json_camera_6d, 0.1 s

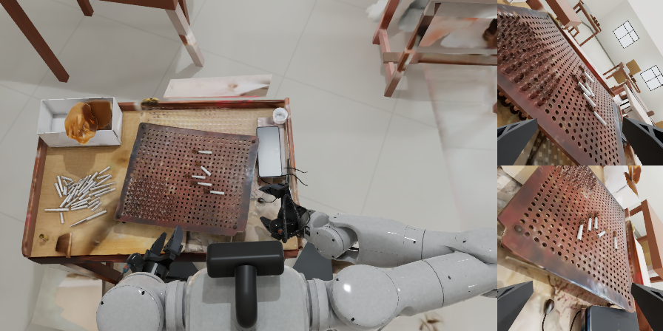R 46 107 1207, -68 -24 69, -5 -93 -37, 89. L -216 188 1199, 25 -77 59, 62 -34 -71, 90. Camera 1299, 0 -36 -93
{"right": {"position": [0.046, 0.107, 1.207], "rotation": [-0.728, 0.288, -0.623, -0.047, -0.926, -0.374], "gripper": 0.089}, "left": {"position": [-0.216, 0.188, 1.199], "rotation": [-0.749, -0.536, -0.390, 0.615, -0.343, -0.710], "gripper": 0.090}}

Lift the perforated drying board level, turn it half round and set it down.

{"right": {"position": [0.037, 0.109, 1.209], "rotation": [-0.687, 0.386, -0.615, -0.129, -0.898, -0.420], "gripper": 0.089}, "left": {"position": [-0.209, 0.194, 1.203], "rotation": [-0.789, -0.513, -0.338, 0.561, -0.380, -0.735], "gripper": 0.090}}
